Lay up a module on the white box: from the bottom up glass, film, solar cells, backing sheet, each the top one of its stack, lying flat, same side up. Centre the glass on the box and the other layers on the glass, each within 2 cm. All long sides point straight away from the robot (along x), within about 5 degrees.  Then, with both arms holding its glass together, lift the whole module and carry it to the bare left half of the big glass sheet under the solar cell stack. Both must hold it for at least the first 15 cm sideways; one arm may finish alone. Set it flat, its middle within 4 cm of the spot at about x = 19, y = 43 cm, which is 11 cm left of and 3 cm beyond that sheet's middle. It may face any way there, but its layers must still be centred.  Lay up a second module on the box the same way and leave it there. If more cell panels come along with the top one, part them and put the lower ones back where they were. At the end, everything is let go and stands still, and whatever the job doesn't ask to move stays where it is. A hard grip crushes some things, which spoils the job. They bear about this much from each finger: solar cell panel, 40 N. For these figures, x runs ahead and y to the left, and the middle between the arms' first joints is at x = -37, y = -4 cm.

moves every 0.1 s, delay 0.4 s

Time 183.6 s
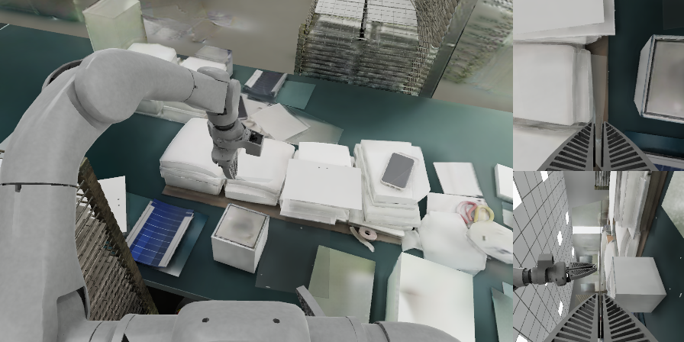C547 R526700345458502591499600497002e556645207 L486696428505599516477517404008e455566347

R459518534502494499498e499538532 L498500501
R472515525501496498498 L498500501
R483509517501497498498 L498501501
R491504508 L498501501
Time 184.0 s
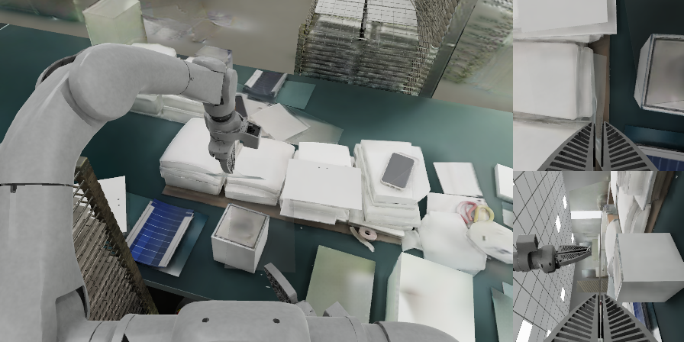C547 R507702360449501586497600497002e555657215 L486693429506599516478517404008e455565347

R495503502
R496502500
R496502499
R497502499
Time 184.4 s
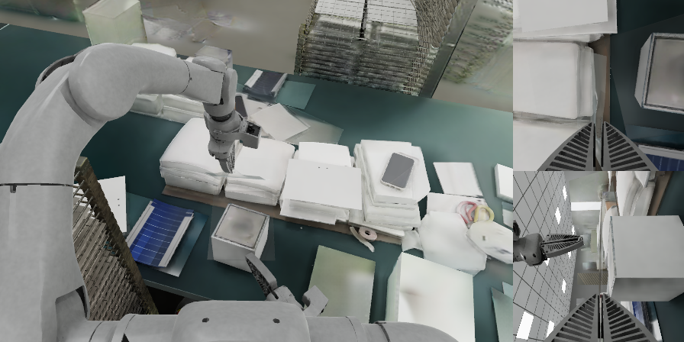C547 R500706367446500584497600498002e555666222 L485693429505598517477517404008e455565347

R497502499
R498501500
hold
hold
hold
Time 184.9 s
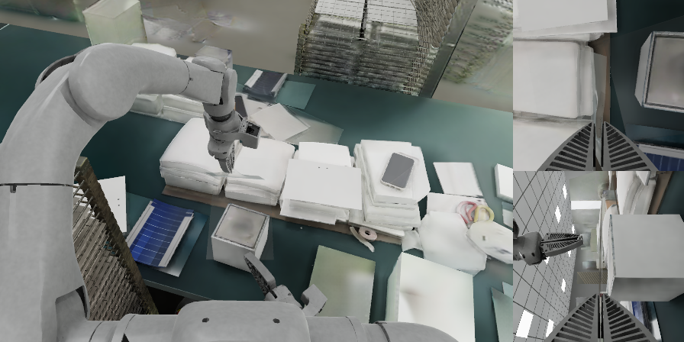C547 R499706367446500584498600498002e555666223 L485693429505598517477517404008e455565347

hold
R501505500
R502510501
R502511501
R502510500
R502505500501500500520
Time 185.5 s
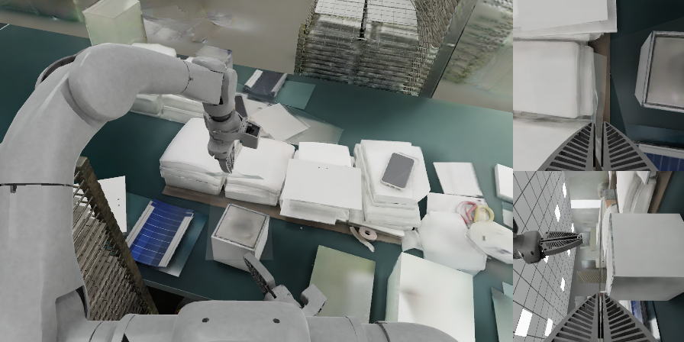C547 R499707367445501584499600498002e555667224 L485693429505598517477517404008e455565347

R501503500500500499520
R501502500500500499515
R501502500
R502502500
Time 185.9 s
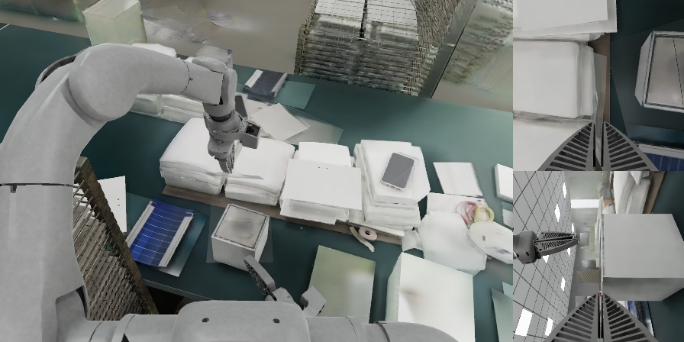C547 R499710367445500583498600499007e555668225 L485693429505598517477517404008e455565347

R502502500
hold
R505502495 L502501492500499500500
R508501489 L504502485500497500500
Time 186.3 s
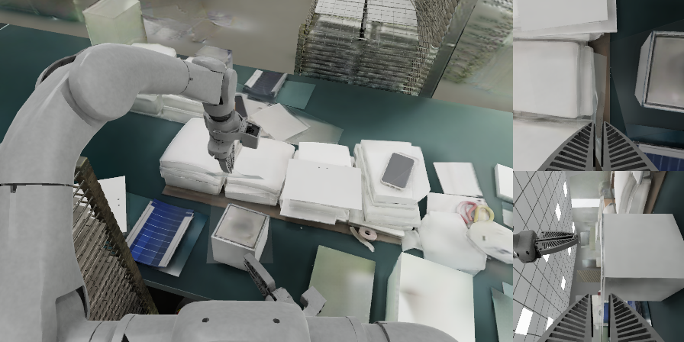C547 R499710367445500583499600499021e555668225 L485693429505598517477517404008e455564347

R516502477 L509501471500492500500
R521500469 L512501459500489500500
R518501474 L512502452500488501500
R513501482 L511503450500488501500
R508499492 L508505450500490501500
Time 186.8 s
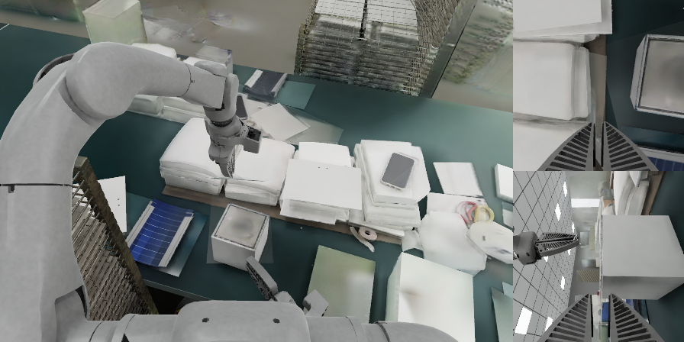C547 R501711364445500583499600499021e556666223 L486695424505599516480517404008e455562345

R504498498e506497498 L505505450500492501500
R503497501e505498499 L502506451500494501500
R501498500 L500507452500497501500
R502498501 L499508452
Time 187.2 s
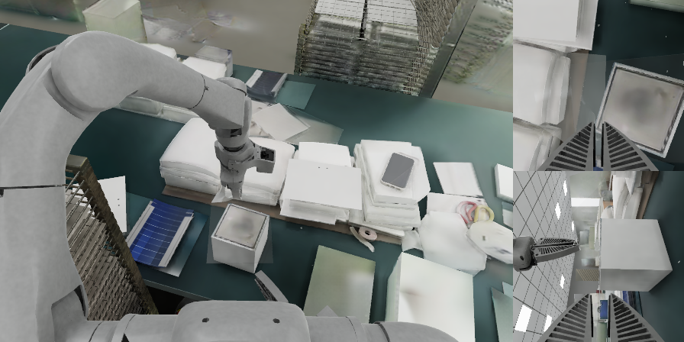C547 R507712354444501583500600499021e560661218 L493697402502599517497517401008e455555340

R502498501 L498508452
L499511458
L501514463
L501513472
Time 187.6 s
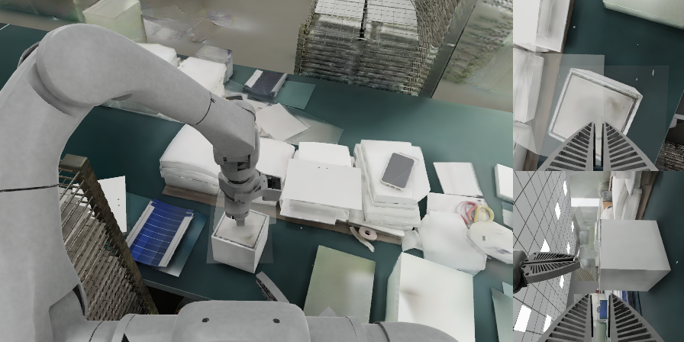C547 R507711355444501583500600499021e561661218 L495700385501599517503517401008e455551337

L501512479e502506506
L501508488e500506506
L499503493
L498500496
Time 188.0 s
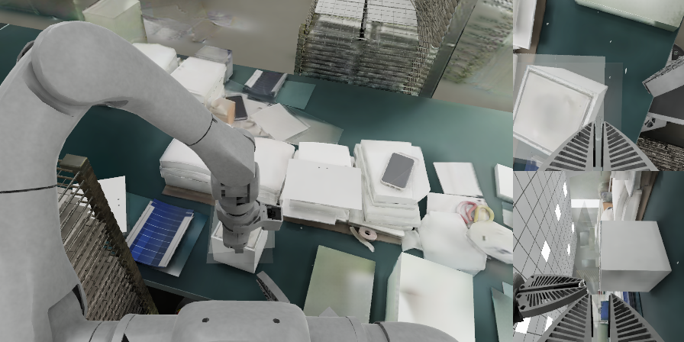C547 R508711355445501583499600499021e561661218 L495706369501598517503517402008e456550335

L498500497
L498500497
L498500497
L499500498
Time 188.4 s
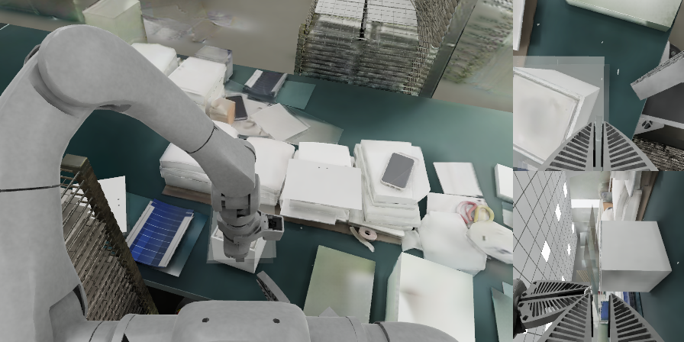C547 R508711355445501583499600499021e561661218 L495708367501599517502517402008e456551336

hold
hold
hold
hold
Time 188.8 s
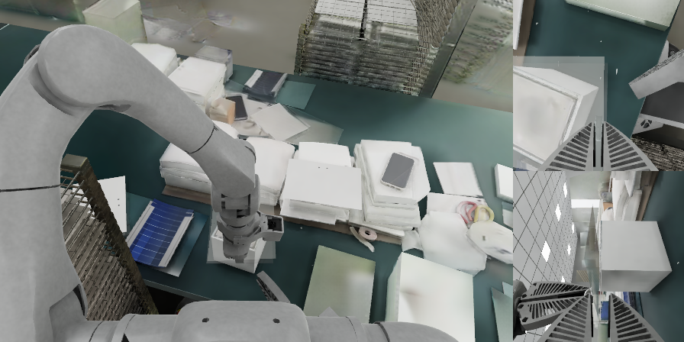C547 R508711355445501583499600499021e561661218 L495708366501599517503517401008e457551336

hold
L499501500500500503500
L498503500500500505500
L498504501500500506500
L497503501500499507500
L499502500500500504510
L500501500500500501510
L500500500500500500506
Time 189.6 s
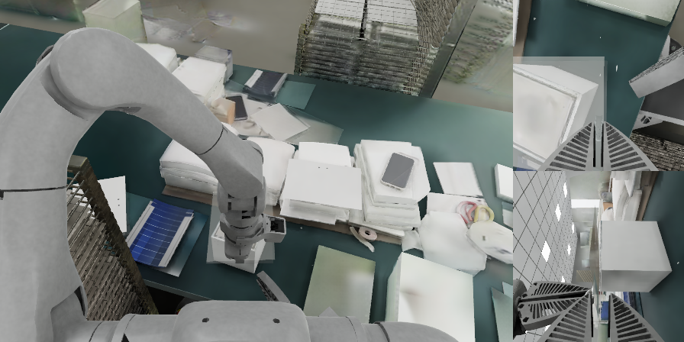C547 R508711355445501583499600499021e561661218 L494708366495598517502517401008e460552336

hold
hold
hold
L500493500
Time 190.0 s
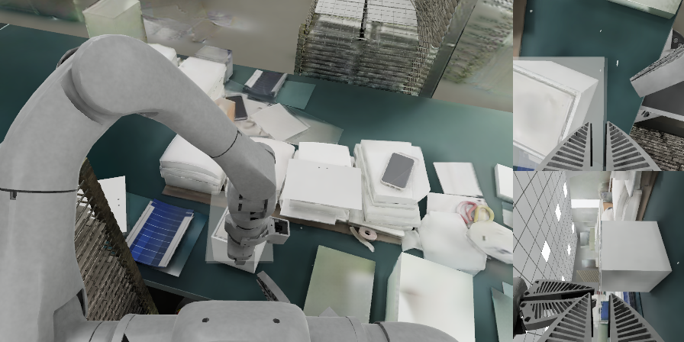C547 R508711355445501583499600499021e561661218 L494709366491598517502517401017e464553335

L500485500
L502474502
L503467504501501500500
L512478514502503499500
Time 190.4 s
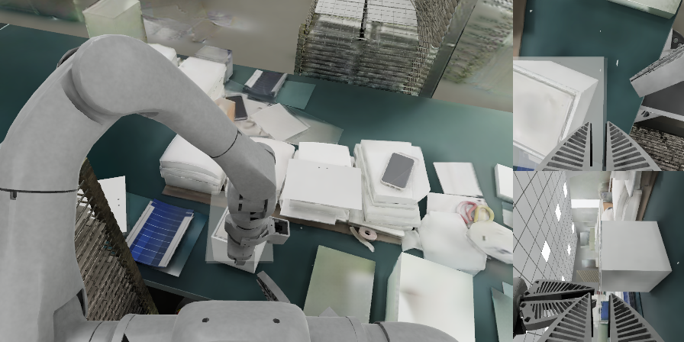C547 R508711355445501583499600499021e561661218 L494708366492598517502517401017e464552334

L521491523504506498500
L536499532505510497506
L546502537505512497506
L552504539505513496508e514523515
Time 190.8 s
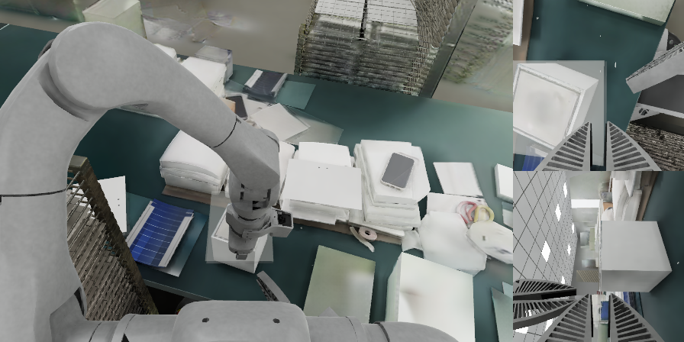C547 R508711355445501583499600499021e561661218 L496699367492598517500517402017e463549331

L555505540505514496505e514525516
R494496498498498498500 L552506540505513497506
R487492497496496497500 L554506539505514496505
R472482497493491493500 L556506539505514496507
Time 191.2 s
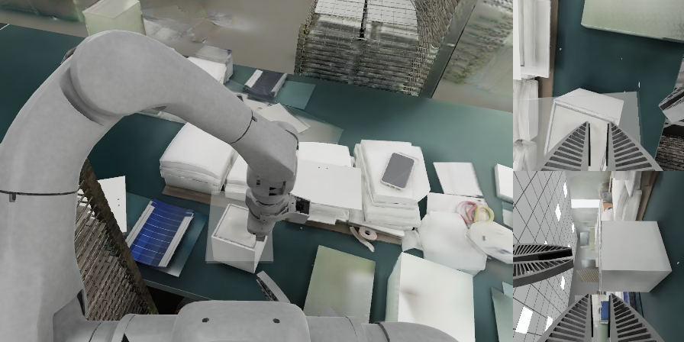C547 R508711355445501583499600499021e561660217 L514698382501597526485526405024e467553333

R459475497491487489500 L555505540505514496505e516532512
R448471504491485488500 L551505536505513496506e512532513
R445475512491485488500 L545507531503511496500
R463479512496490493500e508528528 L527505516502507498500
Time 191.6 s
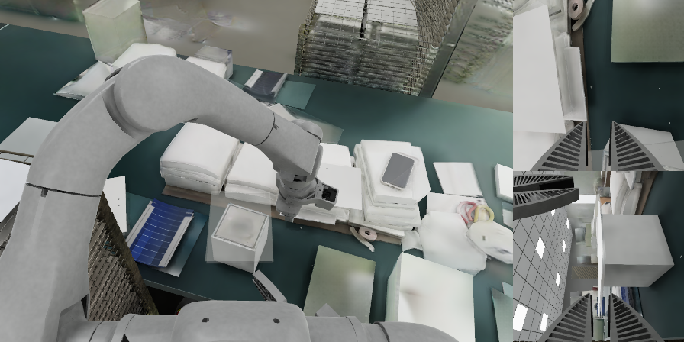C547 R502709354440510579505600492021e563660217 L535699400511594532468534411031e474563338

R462483521498490492500e503538544 L516503508501504499500
R452492528495489488500 L514502509501504499500e498514508
R466486526499492492500 L510501507501503499500e494512510
R467489533500493493500 L500504502
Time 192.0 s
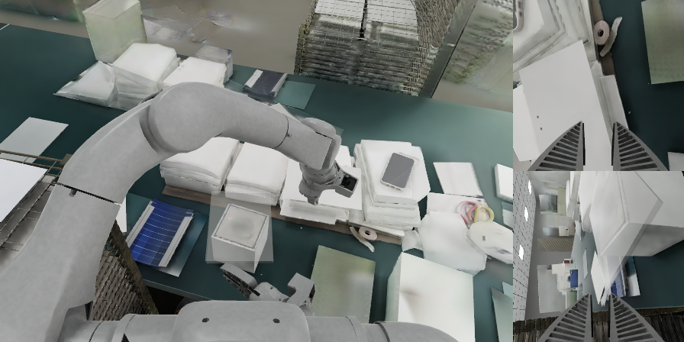C547 R483700356429529564523596482021e564666225 L551701412520591536457541419036e479573341

R453503536496491489500 L497501502
R449507547497492486500 L499500502
R451512550498494485500e517514624 L499499502e493505507
R456524546498497483505e560491653 Le492506508
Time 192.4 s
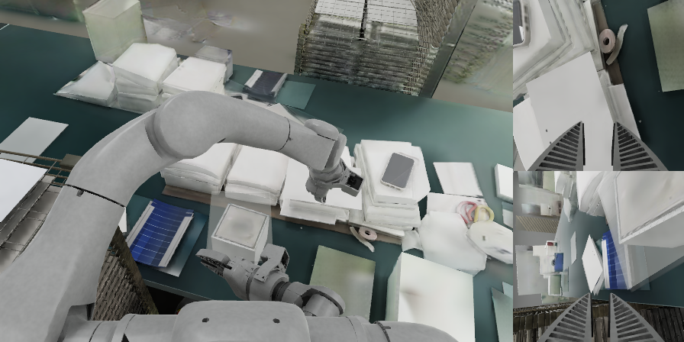C547 R466701363427545551539589477021e560680248 L555701414522591535455542421036e479577343

R473547553497500477505e551464667 L496503500
R487560555497504473500e523444657
R495565557498507471500e493436636
R505551554501508476500e481444598 Le493506507
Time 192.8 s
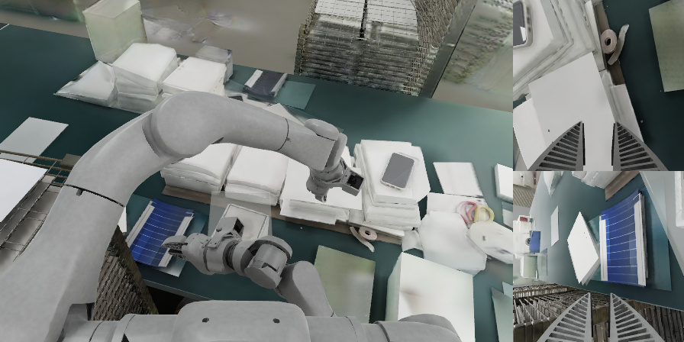C547 R441705371428559538555581478023e556686284 L555701415522591536455542421036e478578344

R507527550504507483500e478458562 Le492507508
R501497534504504494500 L497503501
R497494510
R500500502
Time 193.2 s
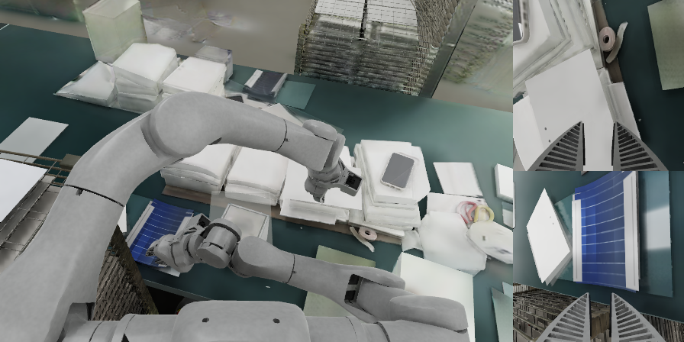C547 R434730378449580532575559471025e561676321 L556700415522591536454542422036e477578345

R501501502
R501500502
hold
hold
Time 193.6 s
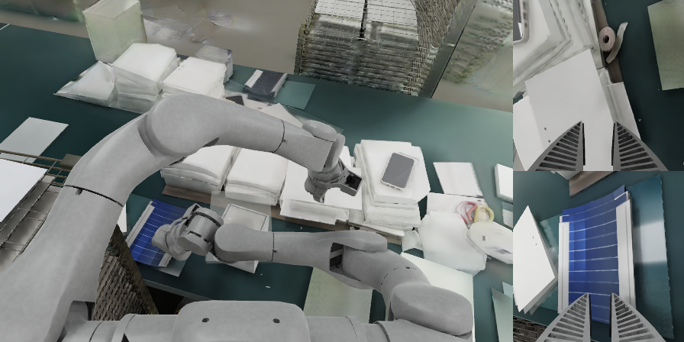C547 R434729386454581536577556471025e557668333 L555701414522591535455542421036e476579346

hold
hold
R499506500 L499502500500497500500
R498512500 L499504501500494500500
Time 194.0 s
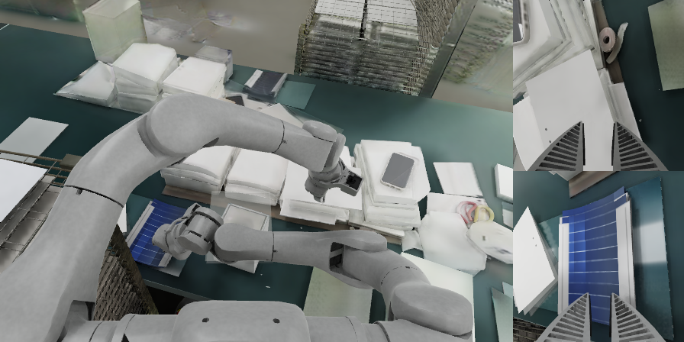C547 R434729387454581536577556471025e557668333 L555701415522591536455542421036e476580346

R497516500 L500508500500488500500
R497518499e500493507 L501511499500484500500
R497514499e502490511 L500516498499485500500
R500503508 L500519498499486500500e517528496
R499502498 L501522498499492500500e510527500
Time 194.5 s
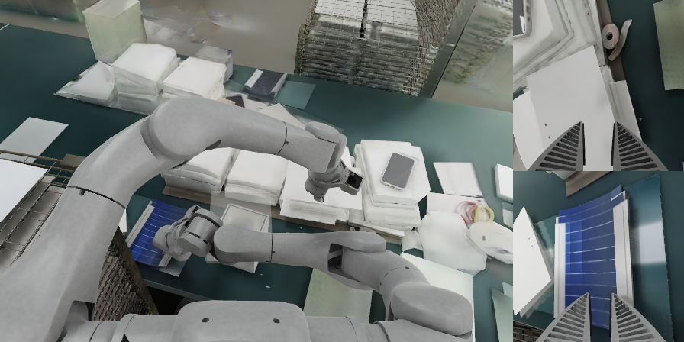C547 R434733387455581537577556470025e556668333 L554702416518591538462542418036e478583346

R497502488 L500526497
R496502484e499492508 L501517501
R496502483e499489511 L503507506
R500500500500500500500 L500500500
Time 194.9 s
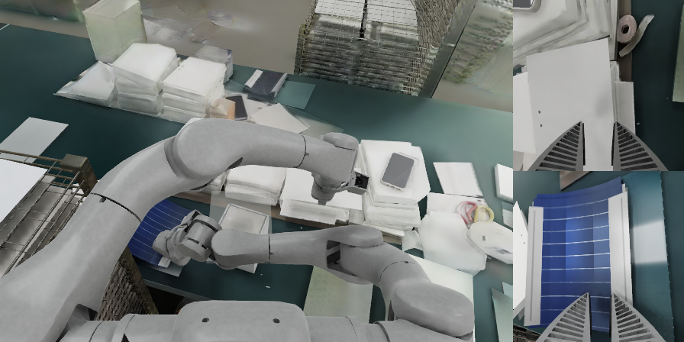C547 R433736387455581537577557470025e556666335 L554708417511591541478542412036e484590344

R500500500 L500500500
R503501505 L499500502
R502501502 L500499502
R501501501 L502500500
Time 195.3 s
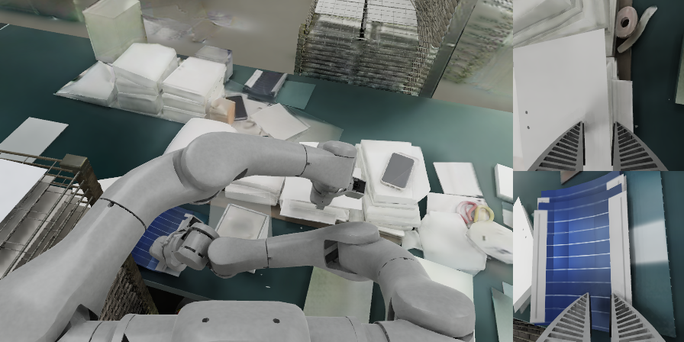C547 R432736383454581537577557471024e556665336 L554712417511591540478542412036e485595344

Re500505495 L502500500
Re500505495 L502500500
R501502500
hold
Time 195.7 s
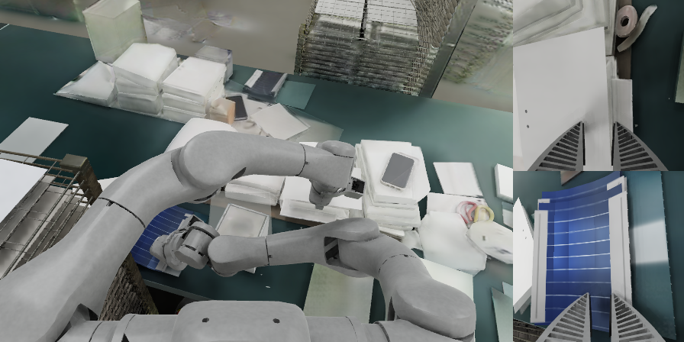C547 R432736384454581537577557471024e556664337 L553712418511591540478541412036e485594344

hold
hold
R500500497 L500500500500499500485
R498500493 L500500500500499500485
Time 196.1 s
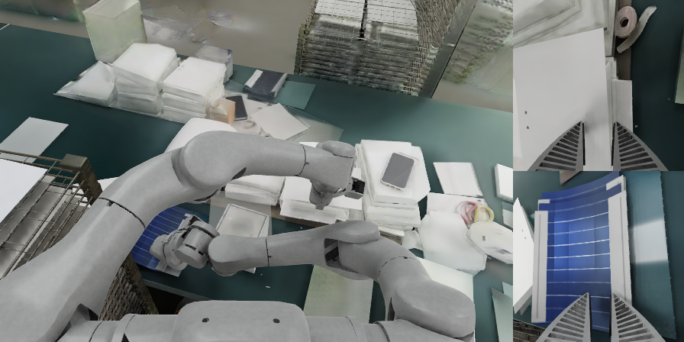C547 R432736384454581537576557470024e556665336 L554712418511591540478541412036e485594344

R498500491 L500501500500500500480
R497500490e499491509 L499501500500500500487
R498493494e500484515 L499501500500500501490
R500485498 L499501500500499500492e497507504
R502480498503501500500 L499493501500500500492e493502505
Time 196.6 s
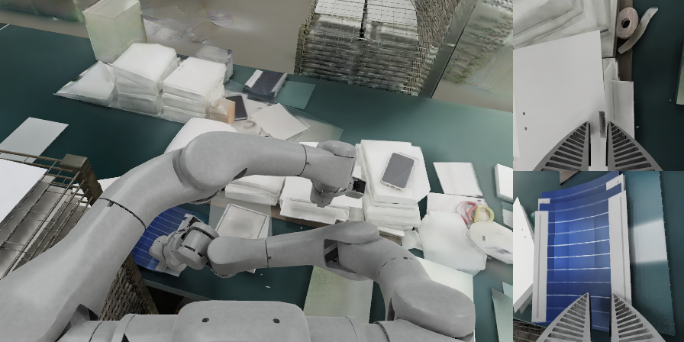C547 R432736382454581537577557470024e556664337 L554712418511591540478542412019e485595344

R505482492506503501500 L496489500499499501493
R510489486512506501500e493492506 L497471503
R513497478516509501500e481494504 L497457507
R508493482518508502500 L497462508501500499495
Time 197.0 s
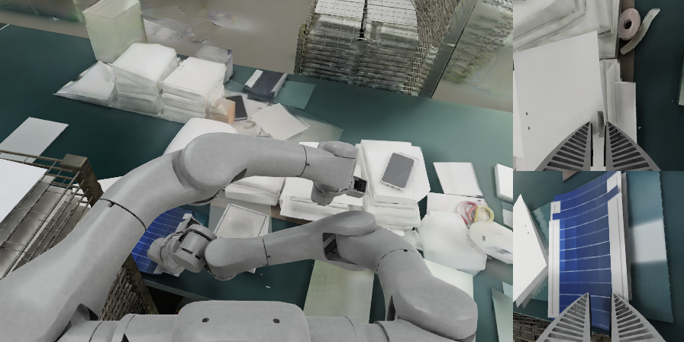C547 R432733379455581538577556470025e555660340 L554711418511591541478542412015e484594344

R506496479515507502500 L498471507
R501502488509504502500 L499484504
R494506495504502503500 L501492502
R495505498 L502496501
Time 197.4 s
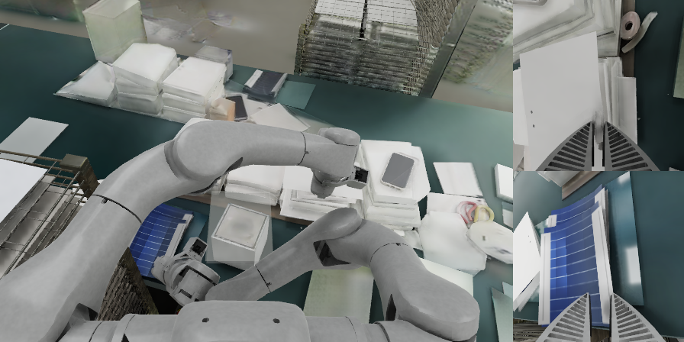C547 R440734371461572557575561474025e551660340 L553700419510591540478541412012e483589345

R496501498 L502496501500500500504
R495496499 L502496501
R496495500 L502496502501500500490
R496496500 L502496502
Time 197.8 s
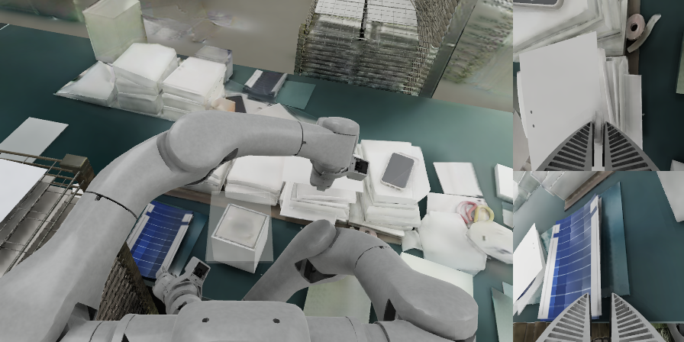C547 R441737368464567564573564475025e545662337 L552697420511591540478541412012e481586345

R497496500 L501497502501500500504e498503502
R498498500 Le498503503
L498504498
hold
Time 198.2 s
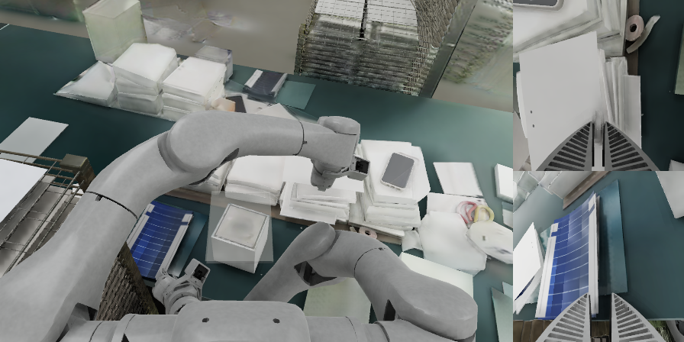C547 R441737368463567564573564475025e545663336 L552696420511591540478541411011e481586345

hold
hold
hold
hold
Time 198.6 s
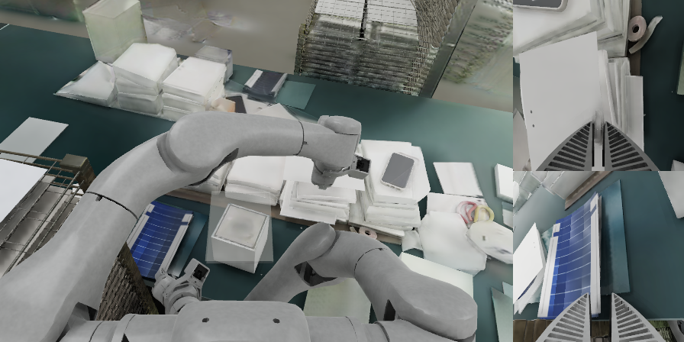C547 R440736368463567565572565475025e545663336 L553696420511591540479542412011e481586345

hold
hold
hold
R499502504500498500490
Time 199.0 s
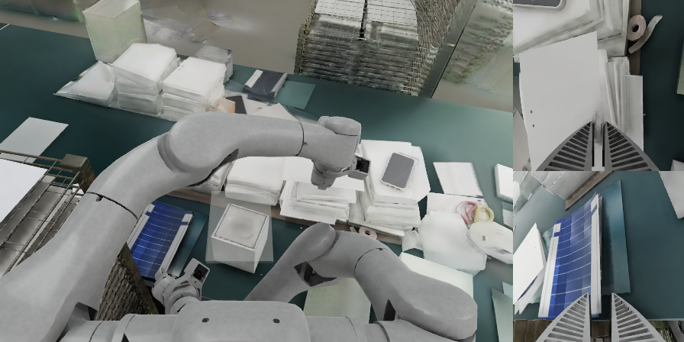C547 R440736368462566565572565476025e545663336 L553696420511591540479542412011e481586345

R499505509500496500490
R501513511499498499495
R500518510
R501512505499501500500
R503505500499501501500
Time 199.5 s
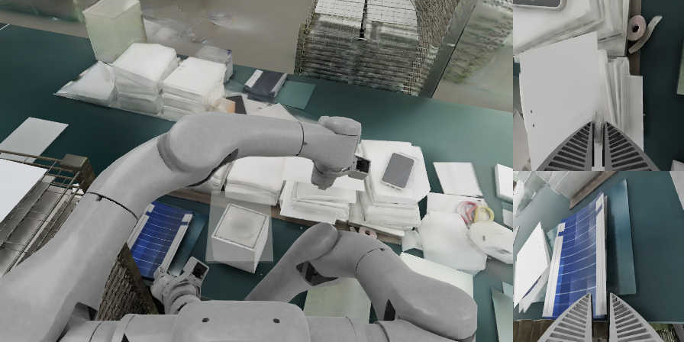C547 R438735370459565564572566479014e547664336 L553696420511591540479542412011e481586345

R504501500499501502500
R503499500500500503500
R503498500501501503491
R502497500501501504491
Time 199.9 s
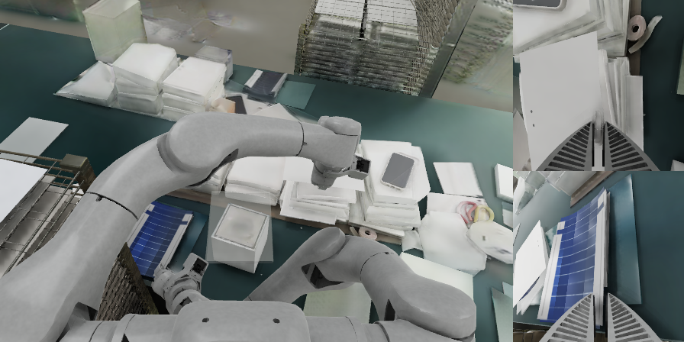C547 R437738373458565564572567479014e550666334 L553696420511591540479542412011e481586345

R501495500501500506500e515510489
R502495501501500507500e519513485
R504496499501500508500
R503494499502501509500
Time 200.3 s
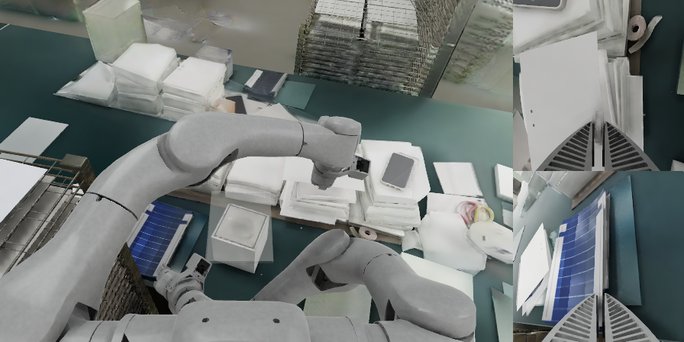C547 R438737373456562565569570480006e552667333 L553696420511591540479542412011e481586345

R502489502502501510500e523516474
R502485504502501511500e526517470
R506484502501500510500
R504474505501499509500
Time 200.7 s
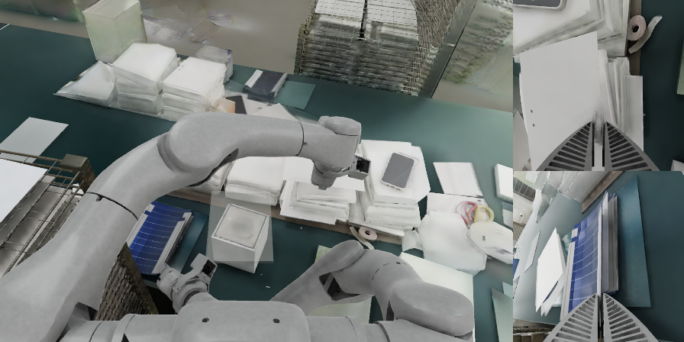C547 R437732374448553566559579483003e561672327 L553696420511591540479542412011e481586345

R502474508501499506500
R502482507500499504500e513501493
R502493503e509503491
R503503497
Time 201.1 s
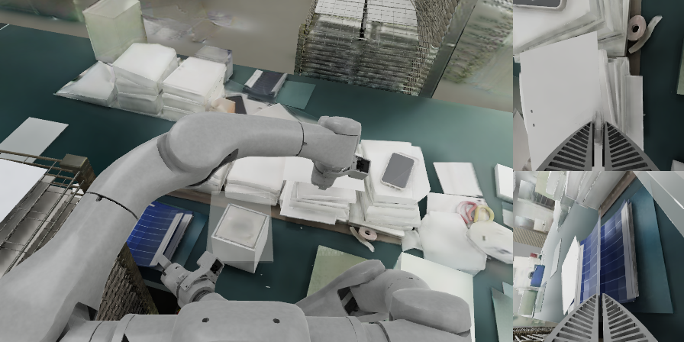C547 R437723376440542568546588486002e568676320 L553696420511591540479542412011e481586345

R501503498
hold
hold
hold
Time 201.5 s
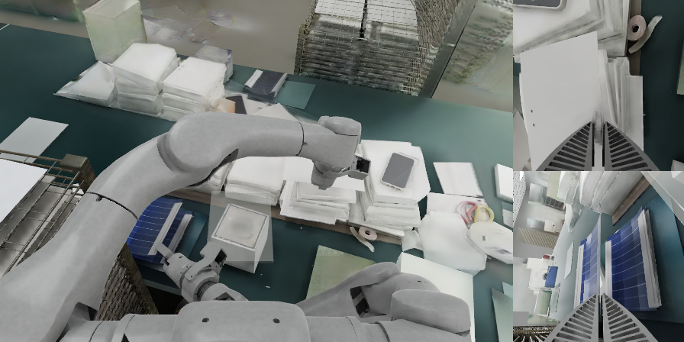C547 R438716378438539568541590487002e572676319 L553696420511591540479542412011e481586345

R503495503498500499500
R506489507496500499500
R515474518491501500500
R523466524486501499500
R531456526487500501500
R536455524488499502500e541472509
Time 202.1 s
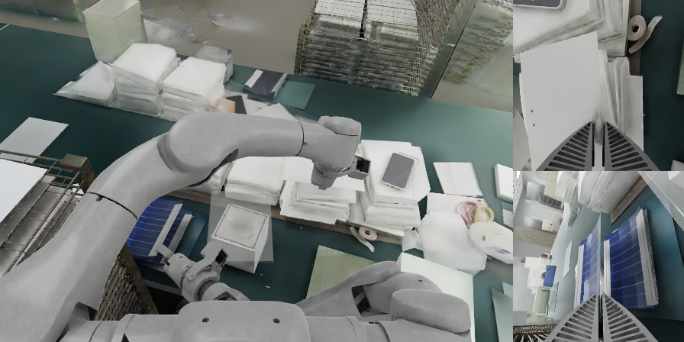C547 R438715378438540567542590486002e574674320 L553696420511591540479542412011e481586345

R547463517492497504500e555472489
R553472508495495506500
R562486499500495506500
R565495492504494506500
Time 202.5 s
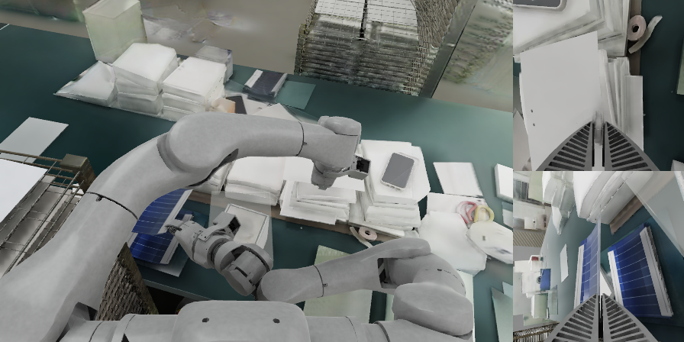C547 R449696389437551558540586468002e588663325 L553696420511591540479542412011e481586345

R567510484506493504500
R567514483509493503500
R566523481509493499500
R560529484510492498500
